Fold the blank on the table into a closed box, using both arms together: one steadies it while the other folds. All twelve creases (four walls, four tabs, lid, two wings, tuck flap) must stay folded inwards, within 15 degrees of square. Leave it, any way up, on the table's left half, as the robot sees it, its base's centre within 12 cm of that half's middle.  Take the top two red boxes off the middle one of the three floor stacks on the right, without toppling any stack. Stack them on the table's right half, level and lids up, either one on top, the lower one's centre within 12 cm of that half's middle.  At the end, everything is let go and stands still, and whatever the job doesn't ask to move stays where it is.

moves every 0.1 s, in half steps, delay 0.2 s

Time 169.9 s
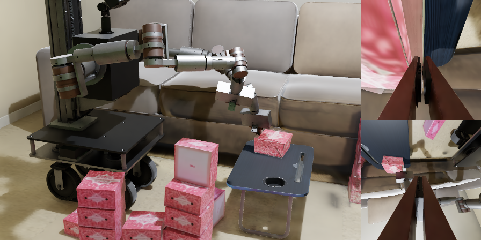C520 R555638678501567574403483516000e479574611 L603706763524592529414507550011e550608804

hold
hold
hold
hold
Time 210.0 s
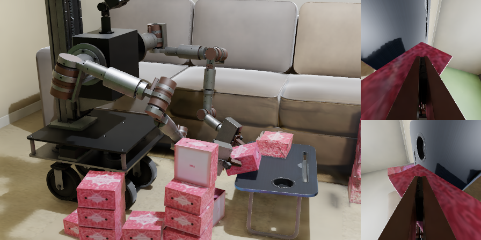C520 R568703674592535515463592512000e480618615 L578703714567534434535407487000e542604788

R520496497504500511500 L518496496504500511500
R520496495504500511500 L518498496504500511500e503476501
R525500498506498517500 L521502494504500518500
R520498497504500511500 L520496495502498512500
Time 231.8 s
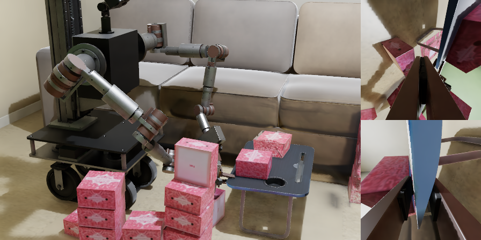C520 R561726680599516500484599501021e465654635 L547723721532563430559429463000e545603791

hold
hold
hold
hold
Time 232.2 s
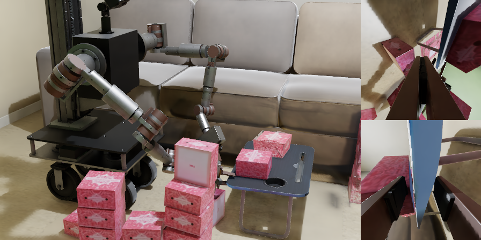C520 R561726680599516500484599500037e465654635 L547723721532563430559429463000e545604791

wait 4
R487498500 L501504497
R477496500 L501508497
R473496501 L501510497
R474496499 L501510496
R475500496501500502500 L502510495
R473504497501502504500 L502512495
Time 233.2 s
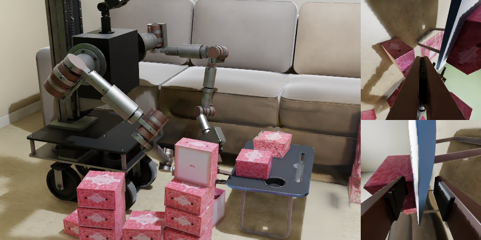C520 R556724681599516500484599501037e465654632 L548725721532563430559428463000e544605791

R473504495501502504500 L502512493
R475502494501500504500 L500512494
R478510491505502507490 L500512494
R481514488508502510490 L502514493499500498500
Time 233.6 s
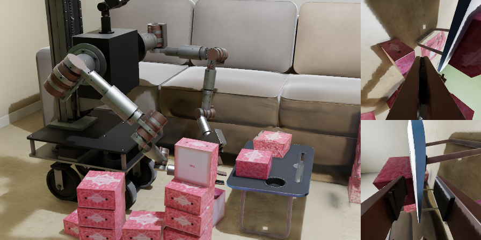C520 R550725680598519500481598502037e465654628 L548727719532563430559428463000e543608790

R481514488508502510500 L502514493
R481514488506502511500 L500516494
R481516488506502511500 L502514493
R488510490504502505500 L503510497
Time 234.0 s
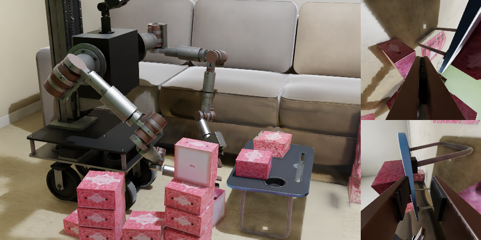C520 R544729677596527499473596508027e464654624 L549730718533563429558428463000e542611790

R488510490505502507492 L502510495
R483514489508502510492 L502512493
R481516488508504510500 L500514494
R480516486506504511500 L502514493
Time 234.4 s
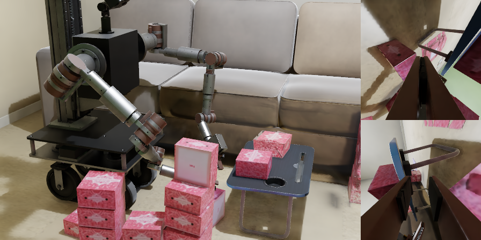C520 R541732675594533499467594512021e464653621 L550733717533563430558428463000e541613789

R481516488506502511500 L502516493
R488510490505502507500 L501512496
R488510490505502507491 L501510496
R481514488508502510491 L502512493497500499500
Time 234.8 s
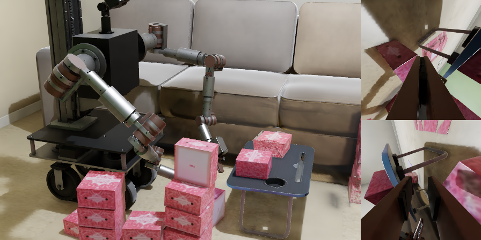C520 R537735673592540499461591517020e463652617 L550736715533563430558428463000e540616789

R480516486508502510500 L502514493
R482516485506502511500 L500516494e487512488
R482516485506504511500 L502516493e487510488
R486510490505504507500 L502512495
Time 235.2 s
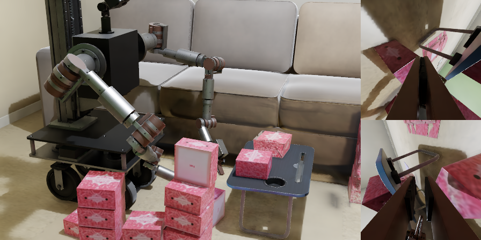C520 R533739670588547500454586522012e462651613 L550738713533562429558427465000e539619788

R486512490507502508495 L501512496
R483516489508502510495 L502514493
R482516485506502511500 L502514493
R480516486506502511500 L502514493
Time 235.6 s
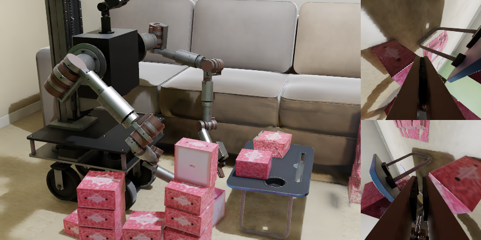C520 R530742668585553500449581528004e462650610 L551741712533562429558427464000e537622787

R482514485507504508500 L502516493
R487510492505502507500 L501512496
R492516494504502505496 L501514496
R494524494504502505500 L502522493
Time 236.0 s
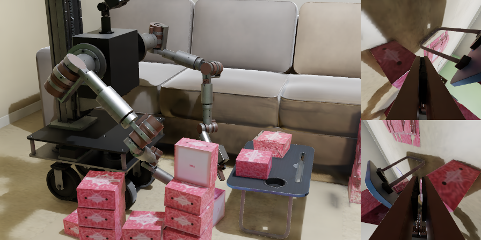C520 R526745666581559502444576533004e461650607 L551744711533562429558427464000e536625787

R495524493504500505500 L502526493
R494526494505502507500 L502526493
R494518494 L501518496
R499518498 L499518496
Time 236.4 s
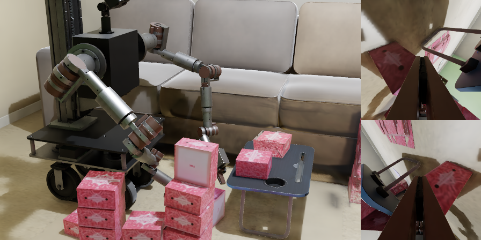C520 R525750665578562503441573536000e460651606 L552749709533562429558427464000e534630787

R505524502 L501524496
R504524501 L501524496
R503522501 L499522496
R503520503 L499520496
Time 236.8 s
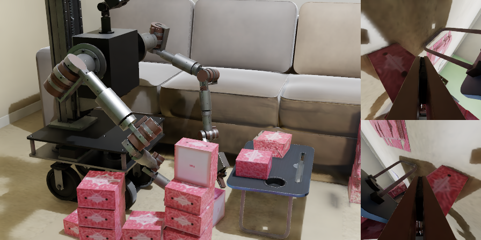C520 R525754664578563503441572536000e459653608 L552753708533562429558427464000e531635787

R503516501 L499518498
R503512501 L501512497
R503512501 L499512498
R503512501 L501512497
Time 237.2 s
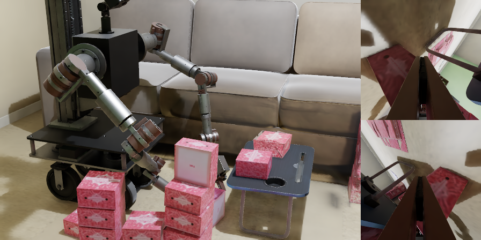C520 R526758664578563503441572536000e458655610 L552757707533562429558427464000e529639788

R503512501 L501512497
R501510502 L499510498
R501510502 L499510498
R503508501 L499510498
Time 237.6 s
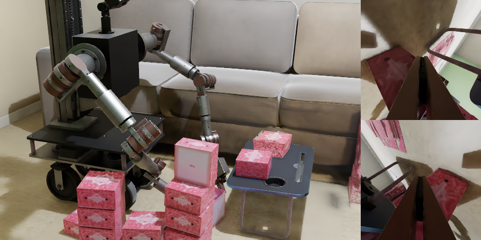C520 R526760664578563503441572536000e457656612 L552759707533562429558427464000e527641788

R502508499 L500508500
R502508499 L500508500
R500506500 L499506498
R501504502 L499506498
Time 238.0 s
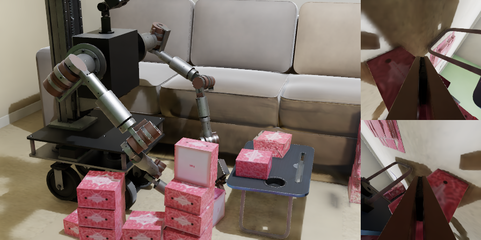C520 R527762664578563503441572536000e457657613 L553761706533562429558427464000e526644788

R501504502 L500506500
R502504499 L500506500
R502506499 L499504498
R501504502 L499504498
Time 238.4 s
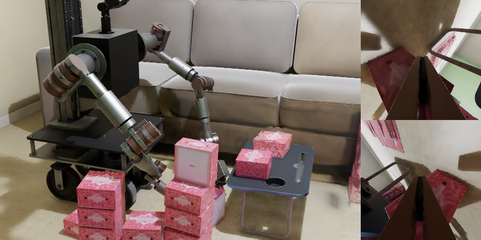C520 R527763665578563503441572536000e457658614 L553762706533562429558427464000e525645788

R501504502 L500506500
R500504500 L500506500
R500504500 L500504500
R503506501 L500504500
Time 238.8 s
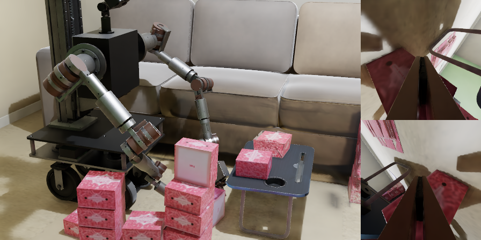C520 R527764665578563503441572536000e456658614 L553763706533562429558427464000e524646789

R500506500 L499504498
R500504500 L499504498
L500504500
hold
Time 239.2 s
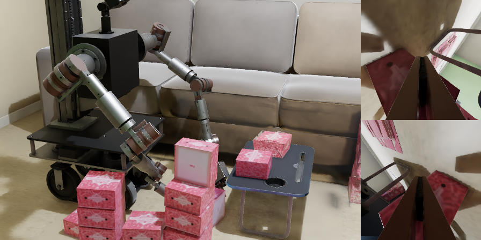C520 R527765665578563503441572536000e456659615 L553764706533562428558427464000e523647789

hold
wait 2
R501498504 L497498499
R502494506 L496496499
R502494506 L496496499
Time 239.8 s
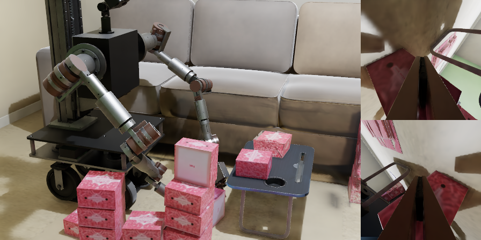C520 R528765665578563503441572536000e456659615 L552764706533562429558427464000e523648789

R502496506 L497498499
R501496504 L497498499
R501496504 L497496499499502498500
R501496504 L497496499
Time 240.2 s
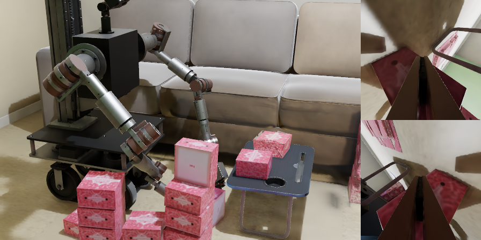C520 R527765666578563503441572536000e456659615 L551765706532562429558428463000e523647789

R501496504
R501496504 L497498499
R501496502
R501498504 L497498499
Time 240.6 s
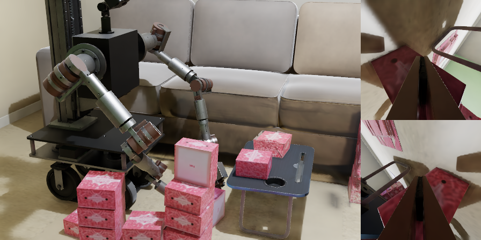C520 R528764667578563503441572536000e457659616 L550764706532562428558427463000e523647788

R503498503
R503498503 L499498498
R503500503 L499498496
L498500494e503506508
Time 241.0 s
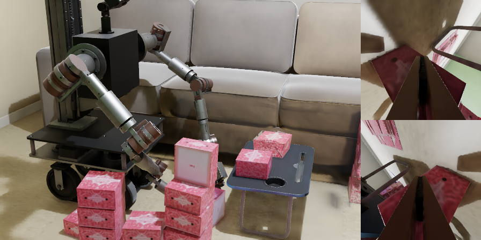C520 R528763668578563503441572536000e457658616 L550764706532562428558427463000e523647788

R501500504 L499500496e503506509
R501500504 L497500499
R503500503 L497500497
hold
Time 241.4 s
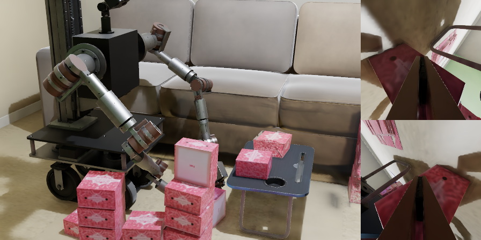C520 R528763668578563502441572536000e457658617 L550763705533561428557427463000e524647789

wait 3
R501500502 L499500498
R501500504500502500500 L499500496
R502500506 L497500497
R502500506 L496500495
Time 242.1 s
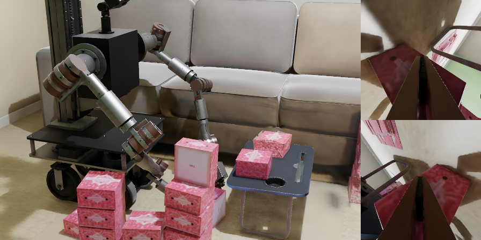C520 R529764668578563501441572537000e457658617 L550763704533562429558427464000e524647789

R496486508 L494488500
R491474512 L490474508
R490480514503498503500 L482484515504498505500
R488490515504496505500 L482490515504498505500
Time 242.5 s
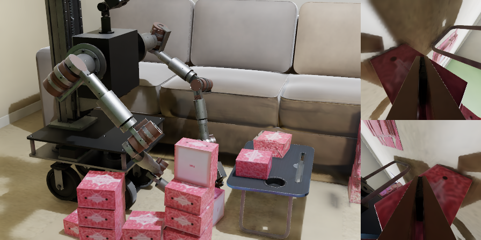C520 R528761669577563500441572537000e458658617 L548762706533562429558427463000e525645788

R486492515504496505500 L480492516502498506500
R488494515 L482494515502496506500
R488496515503498503500 L483494512504496505500
R485496518505496507500 L480496516504496505500
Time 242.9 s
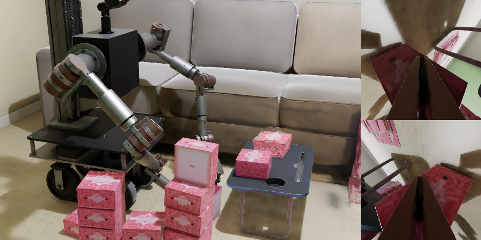C520 R525760672575566504438569537000e459656615 L544760709532565431562431463000e528640788

R487496517505496507500 L480496516502496506500
R486496515504496505500 L478498516502498506500
R488496515501496504500 L481498513502498506500
R488496515502496506500 L482498515504496505500
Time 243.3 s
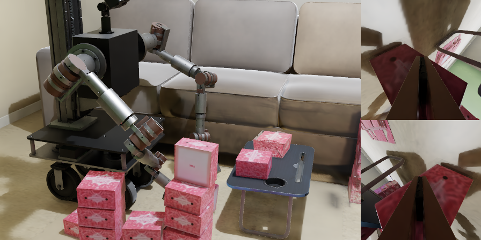C520 R521759675572569508433565537000e460654614 L540760713531568434566434464000e530637787

R487496517505496507500 L480496516504496505500
R487496517504496505500 L478496516502498506500
R486498515504496505500 L480498516502498506500
R486498515504496505500 L481498513504496505500
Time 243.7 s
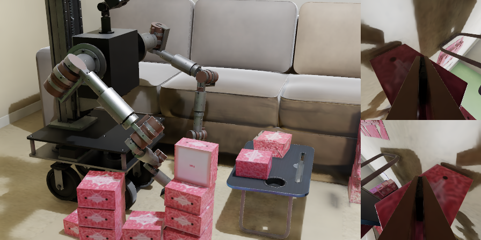C520 R518759679568572512429561536000e461653613 L535759717530571436570438464000e531634786

R488496515504498505500 L482498515504496505500
R486498515502498506500 L480498516502498506500
R485500518502496506500 L478500516502498506500
R485498518504496505500 L478500516502496506500
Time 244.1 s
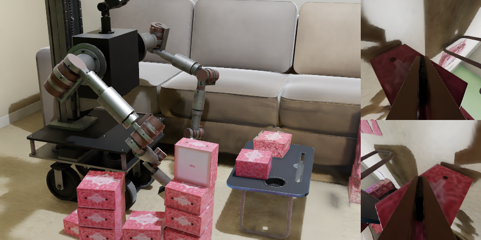C520 R515759682565575515426557536000e462652612 L531759721529574439573442464000e531633786

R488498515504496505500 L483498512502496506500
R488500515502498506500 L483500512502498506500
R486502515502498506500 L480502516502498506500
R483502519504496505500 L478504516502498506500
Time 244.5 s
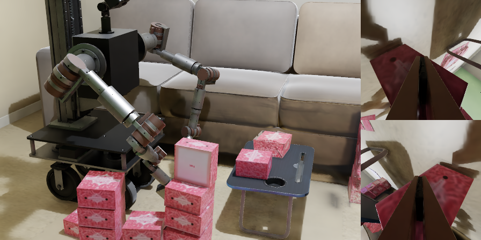C520 R512759685561577518423553535000e463651613 L527759724527576441577446465000e532632787

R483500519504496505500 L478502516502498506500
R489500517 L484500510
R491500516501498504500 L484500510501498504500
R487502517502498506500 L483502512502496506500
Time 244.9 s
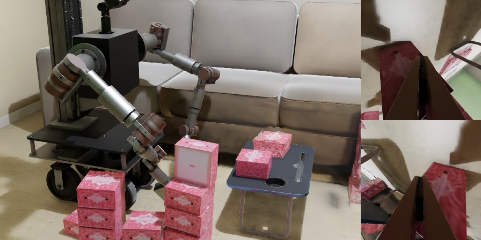C520 R509760687558579520420550534000e463650613 L523760728525578443579450465000e533632787

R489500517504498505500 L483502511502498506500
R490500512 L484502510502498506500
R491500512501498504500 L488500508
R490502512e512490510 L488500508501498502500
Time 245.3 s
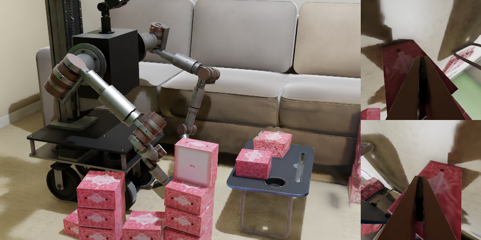C520 R506760690555581522418546534000e464650614 L519760731523580445582453466000e533632787

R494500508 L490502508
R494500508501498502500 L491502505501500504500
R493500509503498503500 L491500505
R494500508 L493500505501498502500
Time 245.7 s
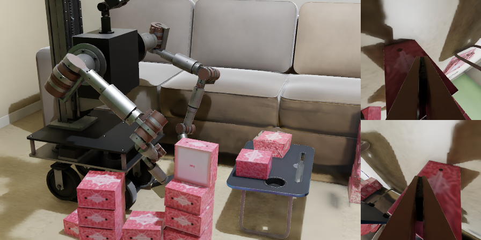C520 R504760692553582523417544534000e465649616 L517761733522581446583455467000e533632788

R494500508501498502500 L493500505
R494500508 L493500505
R496500506501498502500 L493502505501500502500
R496500506 L494500502
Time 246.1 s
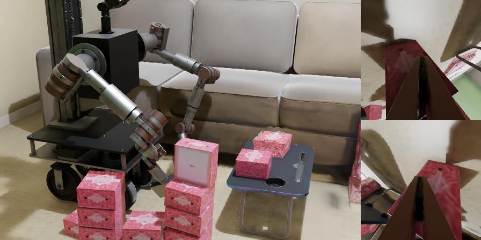C520 R503760693551582525416543533000e466649616 L516761734521582446584456467000e533632788

R498500505 L494500502499498503500
R498500505501500502500 L495500504
R498500507e509492507 L494500502e497496492
R498500505 L496500501e495494491
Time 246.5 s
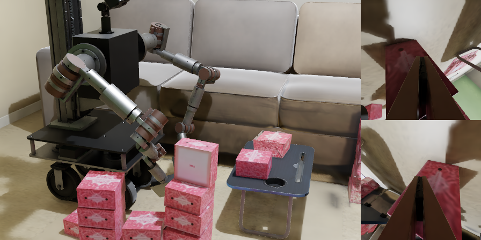C520 R502760694550583525415542533000e466648617 L515761735521582446585457468000e534632788

R498498505501498502500 L496500501501500502500
R496498506 L494502502
R498500505 L496500501
R498500505 L496500501
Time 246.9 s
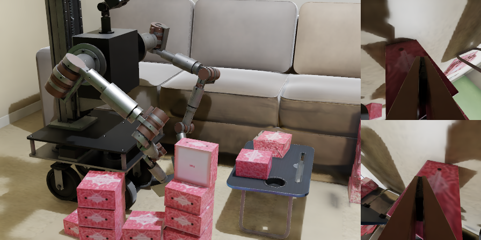C520 R502760695549583526415541533000e467647617 L514761735520582446585458468000e533632787

R498500505 L496500501501500502500
R498500507503500501500 L494500502
R498500507 L496500501
R498500505 L496500501
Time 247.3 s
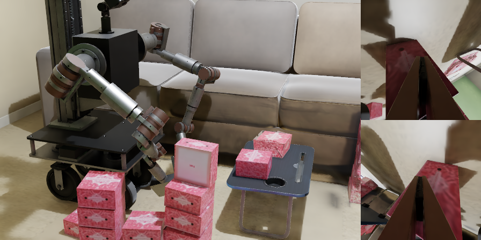C520 R502760695549583526414540532000e467647618 L513761736520582447586459469000e533632788

R498498505
R499498504
hold
hold
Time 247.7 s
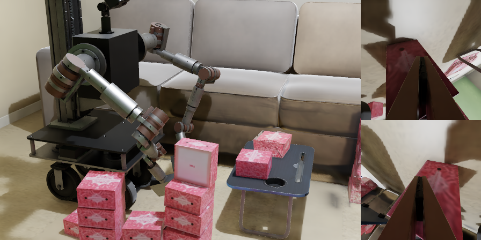C520 R501761696549583526414540532000e468647618 L513761736520582447586459469000e534631788

hold
R506498500503498509500 L505498496503500508500
R512496498506498517500 L513498493507500514500
R521494494505500515500 L518496491505500515500
R521496494505500513500 L520494491505500515500
R525496493503500509500e535452526 L523496492504498511500
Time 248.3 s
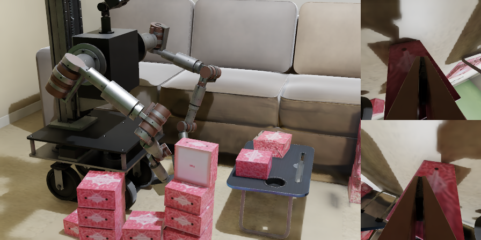C520 R502761695540587530410530533000e471642619 L513761736511586450589469467000e536629790

R525496493502500506500e533454533 L524496489502498506500
R527496492 L524498491
R527498492 L526500489
R514500497 L514500493
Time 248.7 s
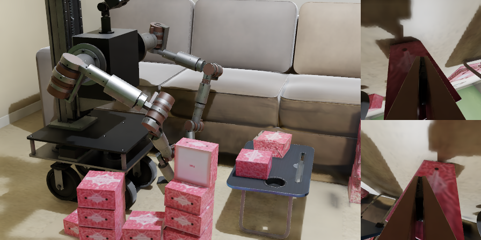C520 R507760694535588532409524533000e476634623 L518760735507588453591475467000e540627794

R512500498e511484517 L513500493
R518502496e512482521 L516502492
R520500495 L517502494
R516502496 L514502493497500499500
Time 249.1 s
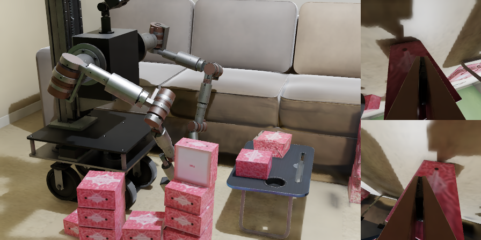C520 R511761692535588532409525533000e478632625 L522761733507588453591475467000e541627795

R516502496501500497500 L514502493
R514502497501500496500 L513502495499500496500e495500493
R510502499 L511502496e494498489
R510502499499500496500e501500508 L511502494499500496500
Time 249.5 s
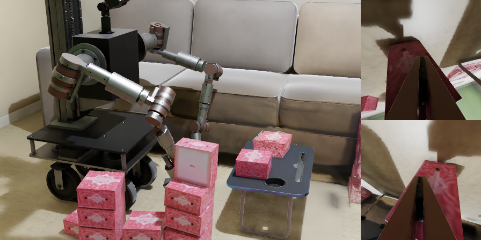C520 R514761691537587532409526533000e479631627 L526761732508587451591473467000e541628796

R511502500 L511504494
R507504502499500496500 L507504495499500496500
R508502499 L507502495
R505502502 L505502496499502496500
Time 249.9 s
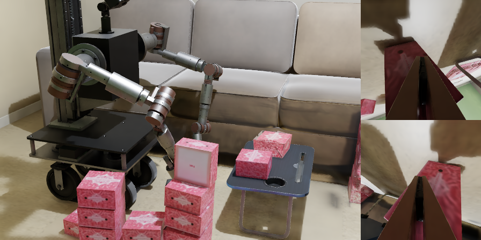C520 R517761690540587530410530533000e479631627 L529761731511586451590470468000e540628795

R506502500499500498500 L507502495
R504502501 L503502497
R503502503501500497500 L503502497
R504502501 L503502497499500496500
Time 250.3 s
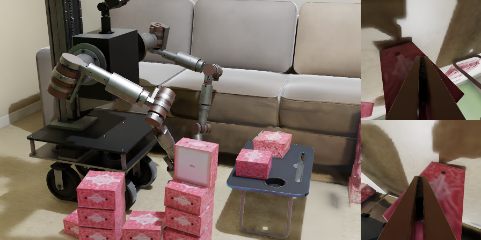C520 R519761689541586530411531533000e478632627 L530762730513586450589468468000e540629795

R503502501499500498500 L503502497
R503502501 L501502497
R503502503 L503500497
R503500503499500498500 L503500497499500498500
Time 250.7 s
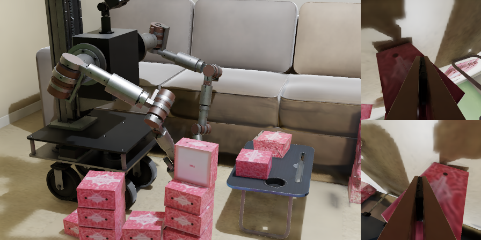C520 R520762689543586529411533533000e478633627 L531762730514585449589466468000e539629794

R503500501 L503502497
R503502501 L503502497499502498500
R503502503499500498500 L503502497
R503502503 L501502497499500498500
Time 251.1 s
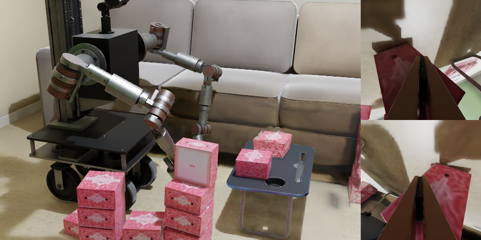C520 R521762689544585529412534532000e477634627 L532762729515585449588465468000e539630794

R501502504501500497500 L501502497
R503500501 L501502497499500498500
hold
hold
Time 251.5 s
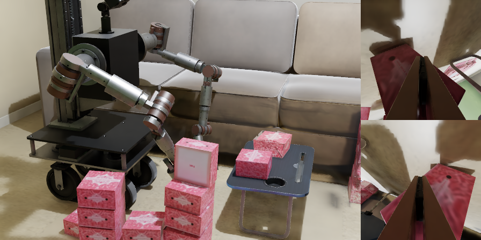C520 R522762688545585528413536533000e477635626 L533763729517584449588464469000e539630794

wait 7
R506500500 L507500495
R514500497 L515500495498502501500
R518500498 L518500491
R520500495 L520500491
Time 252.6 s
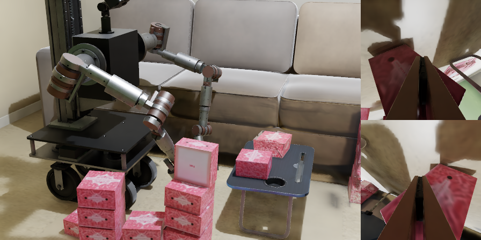C520 R523763688545585529412536532000e477635627 L534763729516584448588464468000e539631795

R512500498 L511500496
R510502499 L509502497
R514504497499500498500 L514504493499500496500
R514504497 L514502493
